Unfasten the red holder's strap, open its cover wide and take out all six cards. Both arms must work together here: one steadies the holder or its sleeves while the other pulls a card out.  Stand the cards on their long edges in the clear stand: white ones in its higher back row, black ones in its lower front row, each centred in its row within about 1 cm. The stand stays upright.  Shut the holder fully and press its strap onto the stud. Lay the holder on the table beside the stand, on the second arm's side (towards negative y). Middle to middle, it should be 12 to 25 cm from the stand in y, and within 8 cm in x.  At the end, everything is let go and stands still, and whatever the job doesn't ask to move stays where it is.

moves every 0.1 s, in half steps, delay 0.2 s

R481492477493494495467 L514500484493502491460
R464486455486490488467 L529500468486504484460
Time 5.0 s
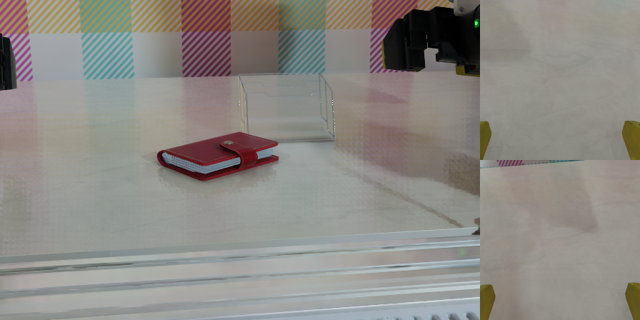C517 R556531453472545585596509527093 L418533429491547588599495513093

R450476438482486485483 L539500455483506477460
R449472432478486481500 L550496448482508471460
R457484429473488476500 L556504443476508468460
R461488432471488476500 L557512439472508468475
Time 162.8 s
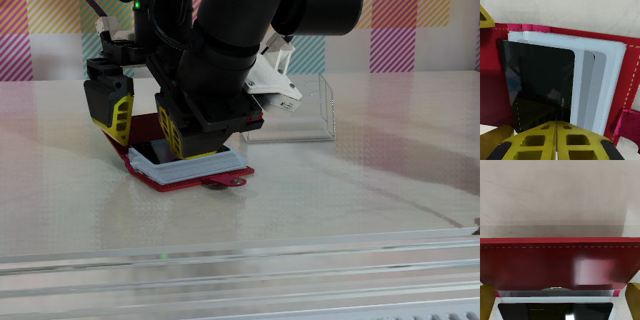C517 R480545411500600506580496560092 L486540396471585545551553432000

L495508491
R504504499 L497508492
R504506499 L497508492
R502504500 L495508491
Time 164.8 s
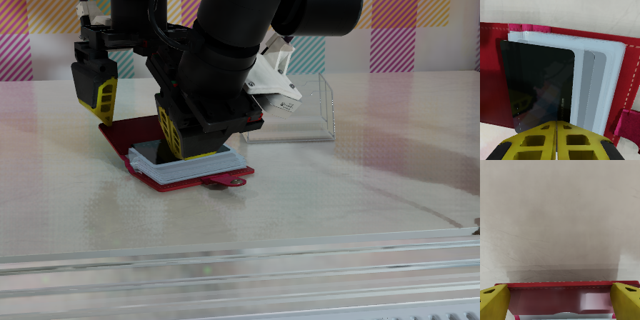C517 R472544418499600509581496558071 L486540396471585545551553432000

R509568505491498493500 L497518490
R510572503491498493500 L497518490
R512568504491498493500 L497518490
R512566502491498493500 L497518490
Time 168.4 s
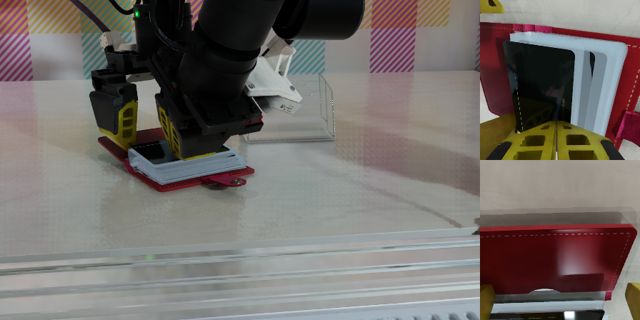C517 R482549412508600499581494559093 L486540396470584546549555433000

R493458475 L500518488492498499500
R495460477 L498518488492498499500
R497462479 L500518488492498499500
R502474486 L500518488492498497500
R504488501 L500518488492498499500
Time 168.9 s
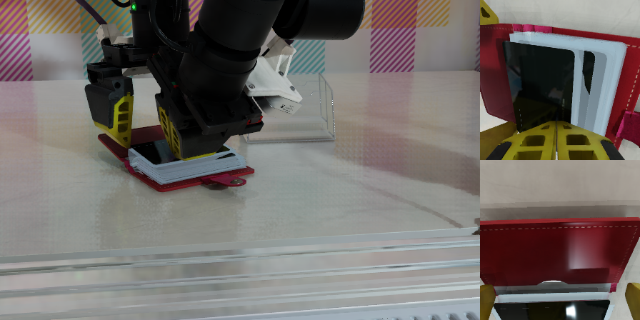C517 R480545409506600500580495560093 L486540396470584546549555433000

R505500511 L500518488492498499500
R504502513 L500518486492498497500
R501502510 L500518488492498499500
R499502508 L500518488492498499500
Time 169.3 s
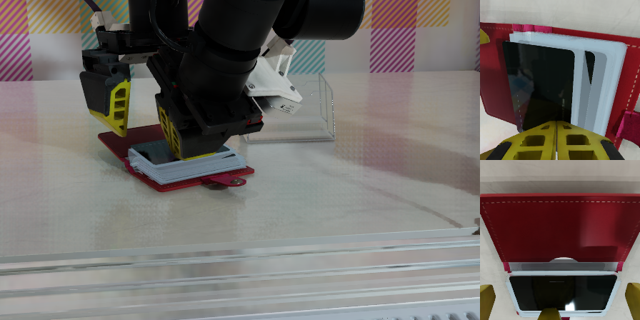C517 R481543407506600499580496560093 L486540396470584546549555433000

R499502508 L498518488492498499500
R499502508 L500518488492498497500
R499502508 L500518488492498497500
R497502506 L500518488492498499500
R497502504 L500518486492498499500
R496502501 L500518486492498497500
R496502501 L500518488492498499500
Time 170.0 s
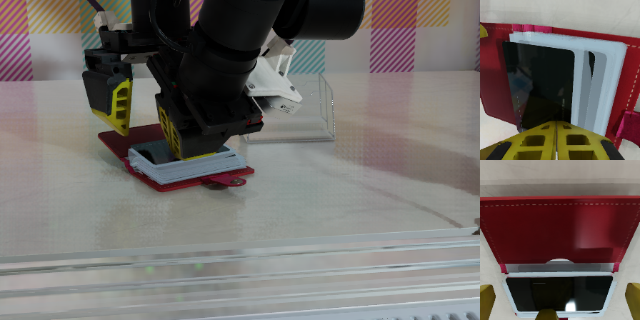C517 R481543408505600499580496559093 L486540396470584546549555433000

R496502501 L498518488492498499500
R496502501 L498518488492498499500
R496502501 L500518488492498499500
R496502501 L498518488492498499500
R495508503 L500518488492498497500
R493512505 L500518488492498497500
R493514505 L500518488492498499500
R493518505 L500518486492498499500
R493524505 L500518486492498499500
R495526505 L500518488492498499500
R497530504 L498518488492498497500
R500530502 L498518488492498497500
R502528500 L500518488492498499500
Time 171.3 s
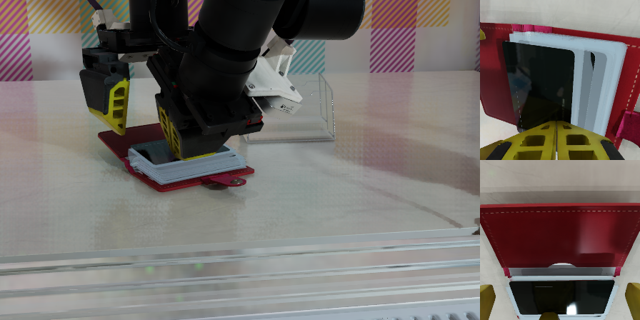C517 R480543409504600500580497559093 L486540396470584546549555433000

R504530499 L500518486490498497500
R504528499 L500518486490498497500
R506528499 L500518486490498499500
R506526499 L500518486490498497500
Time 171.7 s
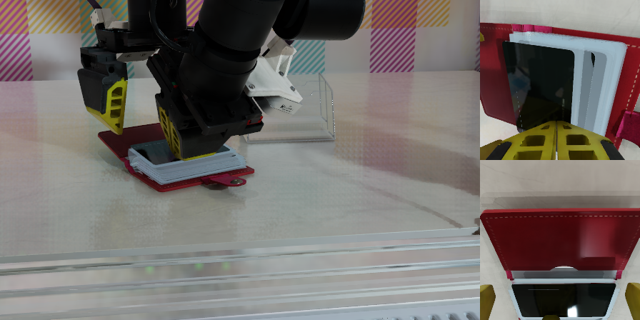C517 R479544409503600501580497559093 L486540396470584546549555433000

R506520499 L500518488490498497500
R506512499 L500518488490498497500
R504506499 L500518488490498497500
L500518486490498499500
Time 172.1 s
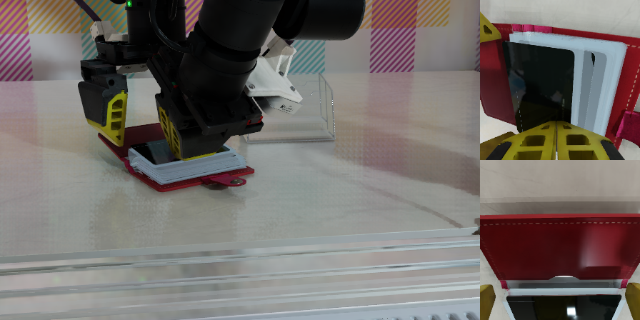C517 R480547409505600500580496559093 L486540396470584546549555433000

L500518486490498497500
L500518488490498497500
R505500497 L500518488490498497500
R507500495 L500518486490498497500
R506500497 L500518486490498497500
R502494498 L500518486490498497500
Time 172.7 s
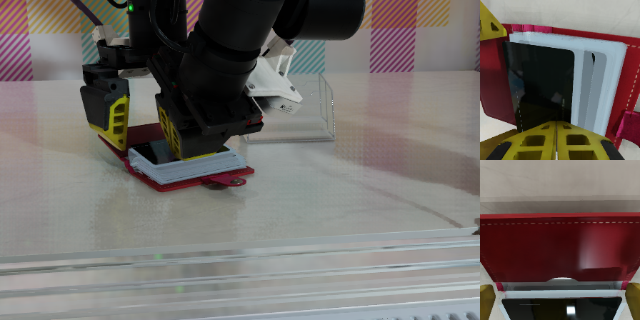C517 R480548409506600499580496559093 L486540396470584546549555433000

R503490496 L500518486490498499500
R503488494 L500518486490498499500
R503488494 L500518486490498497500
R503488496 L500518488490498497500
R503490496 L500518486490498499500
R503490496 L500518486490498497500
R503490496 L500518488490498497500
R503490496 L500518488490498497500
R503490496 L500518486490498497500
R505490497 L500518486490498497500
R505490497 L500518486490498499500
R505490497 L500518486490498497500
R504492499 L500518486490498497500
R502494498 L500518486490498497500
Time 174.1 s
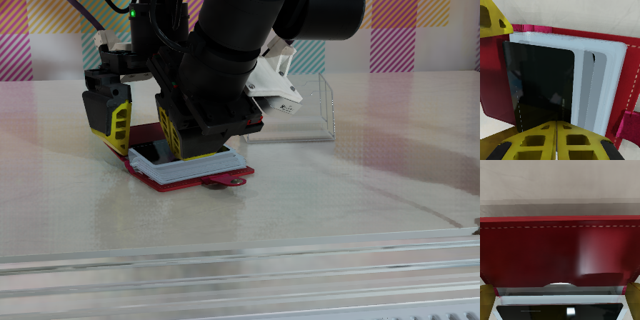C517 R481548409505600500580496559093 L486540396470584546549555433000

R502496498 L500520488490498499500
L500518488490498497500
L500518486490498497500
L500518488490498497500
L500518488490498497500
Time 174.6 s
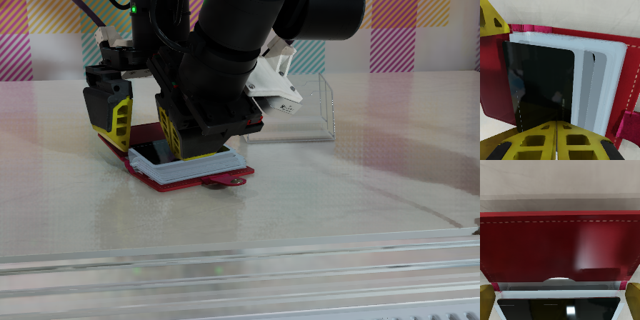C517 R481547409505600500580496559093 L486540396470584546549555433000

L500518486490498497500
R500498500500500500488 L500518486490498497500
R498498500500500500488 L500518486490498499500
R496498499500500500492 L500520486490498497500
L500518488490498497500
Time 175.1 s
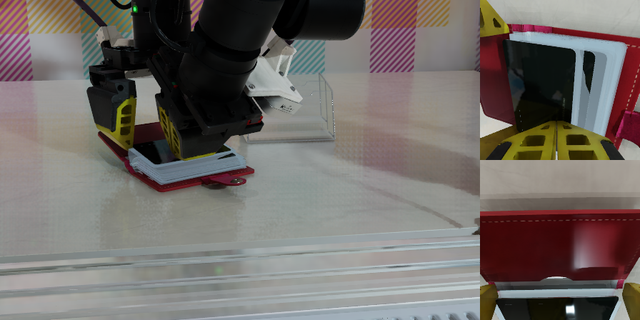C517 R481547409505600500580496559084 L486540396470583546549555433000

L500518488490498497500
L500518486490498497500
R498498502500502500506 L500520486490498497500
L500518486490498497500
L500518488490498497500
L500518488490498497500
L500518486490498497500
L500518486490498497500
L500518488490498497500
L500520488490498497500
L500518488490498497500
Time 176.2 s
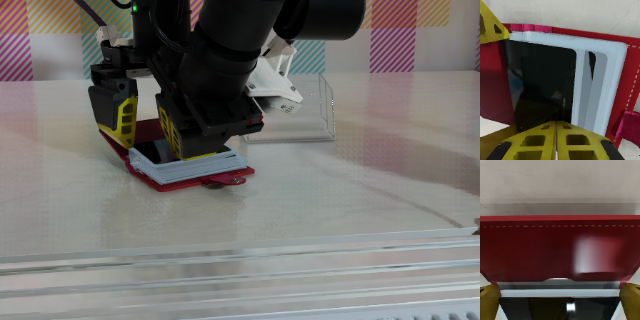C517 R481547409505600499580496559084 L486540396470583547549555433000

L500518488490498497500
L500518488490498497500
L500520488490498497500
L498520488490498497500
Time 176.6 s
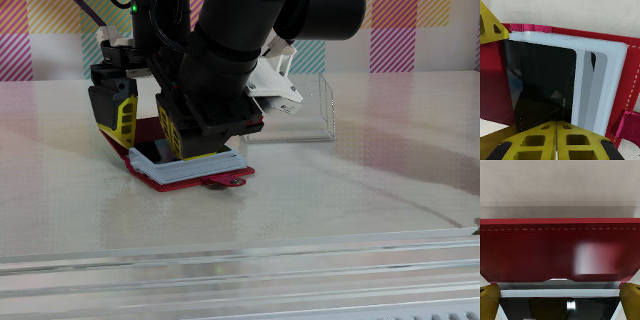C517 R481547409506600499581496559084 L486540396470583547549555433000

R497500504 L498520488490498497500
R497502506 L498520488490498497500
R492502511 L500520488490498497500
R488500512 L498520488490498497500
R483500520 L500520488490498497500
R478498525 L500520488490498497500
R471498534503498506500 L500520486490496497500
R466496542505498509500 L500520486490496497500
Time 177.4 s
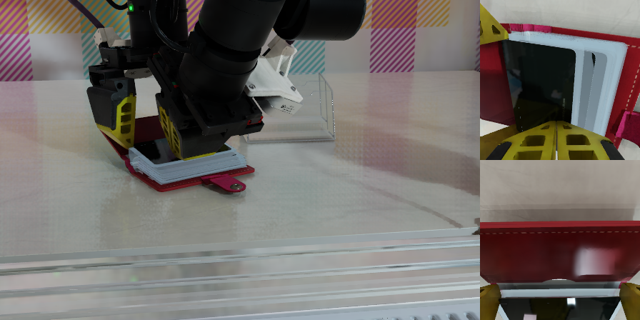C517 R481547409509600497581494559084 L486540396470583547549556433000

R468498540507498511500 L500522484488496496500
R466500542508498513500 L502522482487496494500
R466502544508498513500 L503524480487496494500
R463506545508498513500 L505524480485496494500
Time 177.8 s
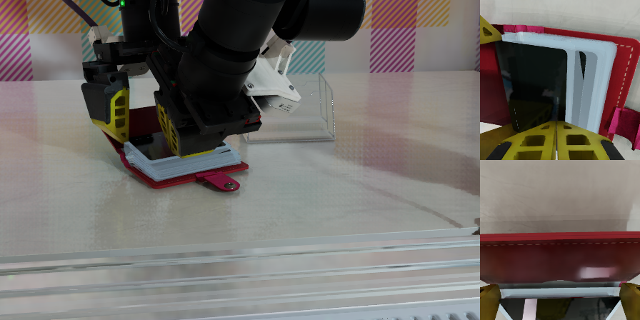C517 R480546410511599496580494559084 L485540397469582549548558434000

R465506546510498514500 L505524480485496494500
R467508546510498514500 L505524480485496494500
R472512544509498511500 L505524480487496494500
R474520543507498507500 L504518484489498494500
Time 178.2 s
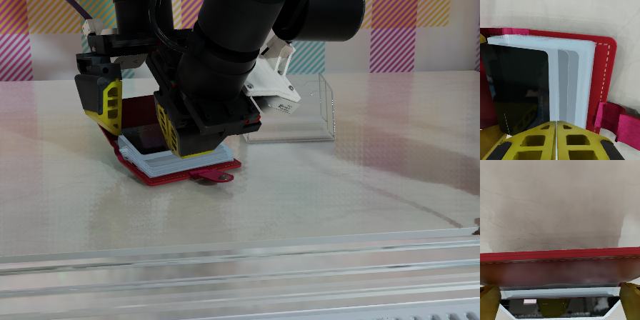C517 R477543413509600496581495559084 L485540396469583547548556433000

R481526536505498505500 L502512488493498495500
R490540525 L503500496497498495500
R490546525504496503500 L503498496
R490544525504496503500 L503498496
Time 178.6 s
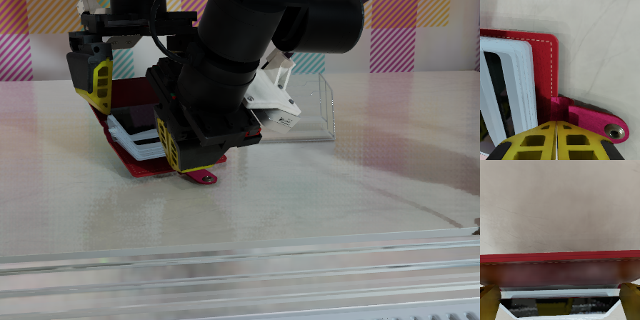C517 R475540416506600497581496558084 L485543395469585544549553431000

R490544525504496503500 L503498496
R490544525504496503500 L505498497
R491542523506496503500 L503498496
R491534521506496503500 L503498496
R494524517506496503500 L505500497497498495500
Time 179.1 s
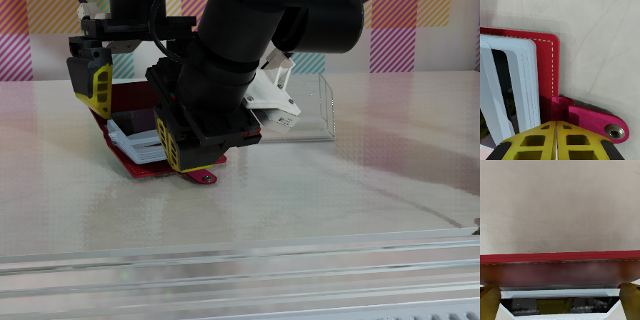C517 R474543416506600497582497558084 L485543395469584544549554431000

R494514513506496503500 L505500497497498495500
R498510512 L505500495497498495500
R499504510 L505500495497498495500
R499498508 L505500495497498495500
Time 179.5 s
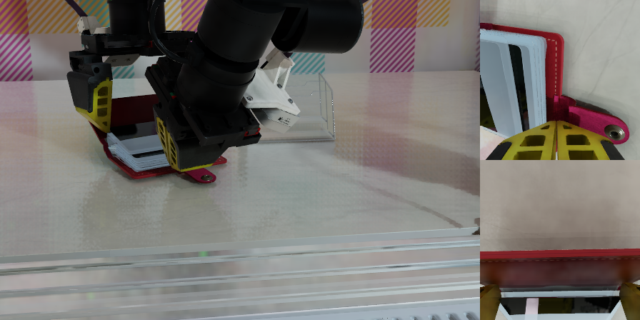C517 R474546417506600497581497559084 L485543395469584545548554431000

R499498506 L505500495497498494500
R499498506 L505500495495498493500
R499500504 L505490491495498495500
R500502500 L506478487497498495500
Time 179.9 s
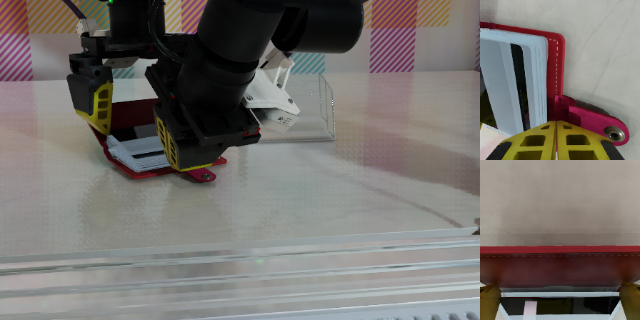C517 R474546417505600498580497559084 L485543395469584545548554431000

R502502498 L509466477495498493500
R507498495 L510452469495496493500
R512496488 L518452460495496495500
R517494480 L523452453495498495500
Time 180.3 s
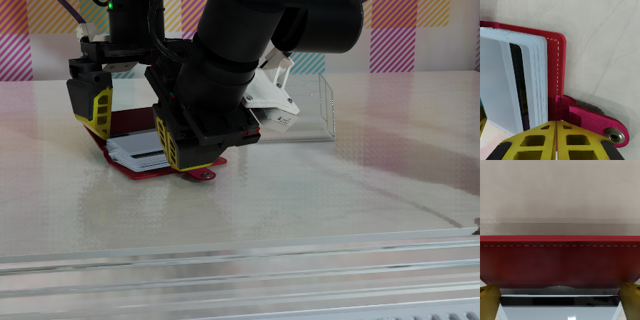C517 R473548418505600499580497559084 L485543395469584544549554432000

R523492469 L526456459499498494500
R528492459 L524460473503498492500
R535490448497502492500 L518458490507496493500
R536490442493502489500 L514458500507496493500
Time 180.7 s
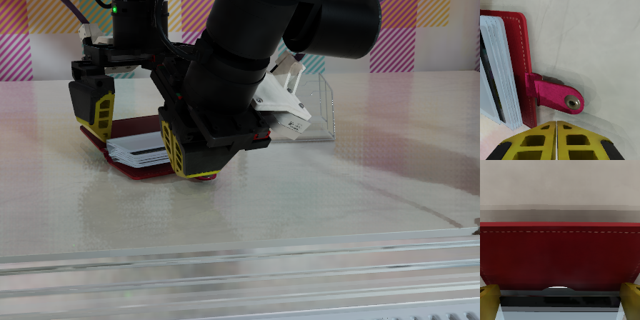C517 R473548418501600502580498559084 L487542388469586540548550428000

R536492442491502489500 L512458504509496495500
R532488448493504491500 L513458506509498495500
R532486448493504489500 L513458506509498495500
R536488444490504488500 L513458506509498495500
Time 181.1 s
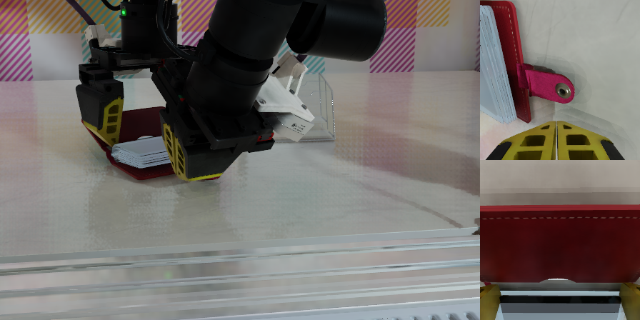C517 R476549416500600504580498560084 L488542386469587539549550429000

R536486444490504486500 L509462507509498495500
R541488441488504486500 L503470506506500497500
R541488437488506484500 L499476506506500497500
R539486439486506484500 L501482506506500499500
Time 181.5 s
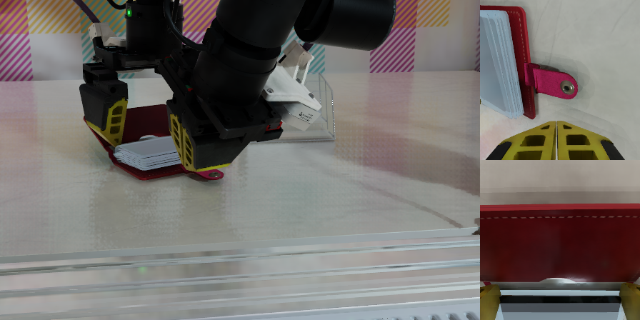C517 R476549415498600505580498560084 L489540386470587540551550430000

R537486440486506484500 L501490506
R534486442484504484500 L501496506
R534486442484504484500
R534486442484504484500
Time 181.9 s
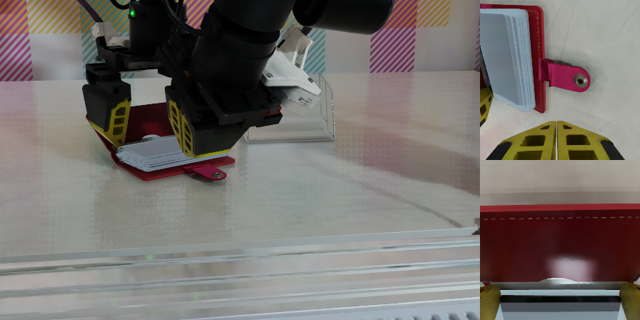C517 R477549415498600506580498560084 L489537387470586542551551431000

R534486442484504484500
R534486444484502484500
R529486450486500486500
R524488461487500490500
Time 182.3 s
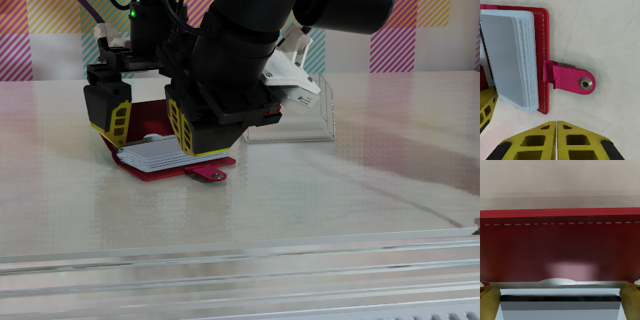C517 R478549413500600505581497559084 L489537387470586542551552431000

R516488474491500495500
R510490487494500497500
R503490496
R496490501
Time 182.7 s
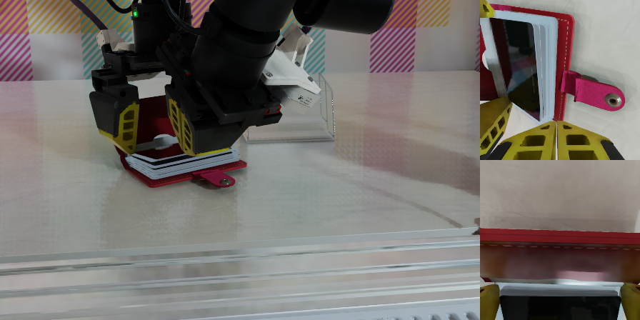C517 R482548408507600501581494559084 L489537387470586542551552431000

R494492503
R489492507501500506500
R489492507501500506500
R489492507501500506500
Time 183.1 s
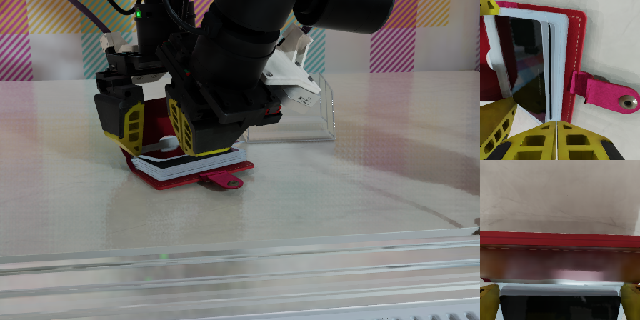C517 R483548407508600499581494559084 L489537387470586542551552431000

R489492507501500506500
R489494509501500506500
R491496509
R491496509
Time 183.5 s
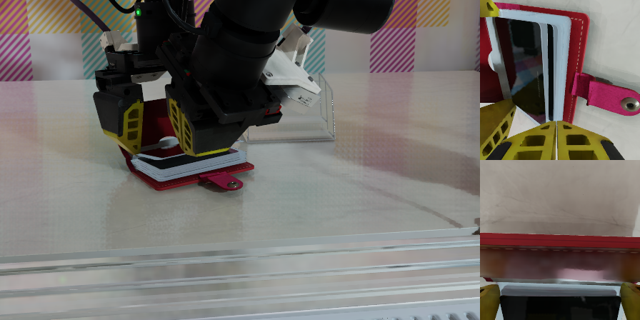C517 R483548406508600499581495559084 L489537387470586542551552431000

R491496507
R491496507
R491496507
R491498507
R491498505
R491498505
R494500503
hold
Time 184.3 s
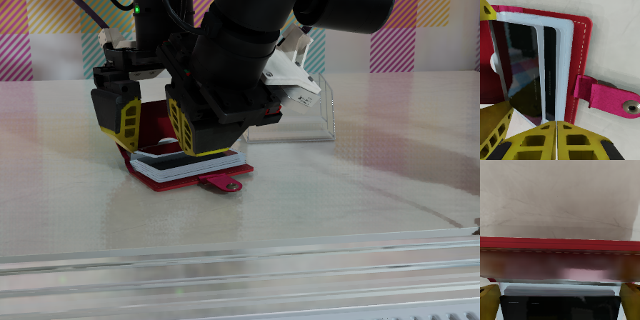C517 R482547407506600499581496559084 L489537387470586542551552431000

hold
R504502501
R504502501
R508504497500500498514
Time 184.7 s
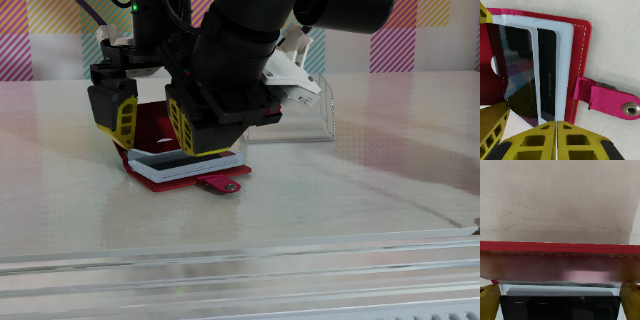C517 R481547407505600500581496559084 L489537387470586542551552431000

R513504496500500498510
R513504496500500498507
R515506494
R515496494
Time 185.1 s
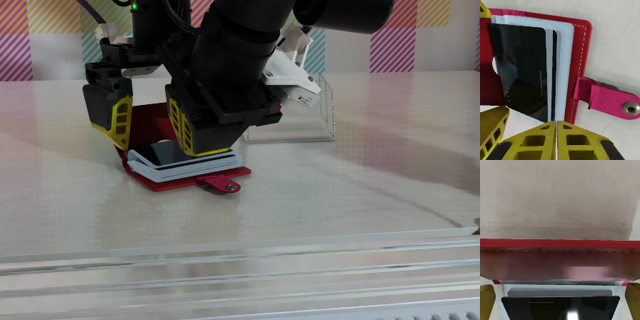C517 R481546407504600500581497559092 L489537387470586542551552431000

R515486492499500494500
R510470497501500496500
R508454503
R499444518504502499500
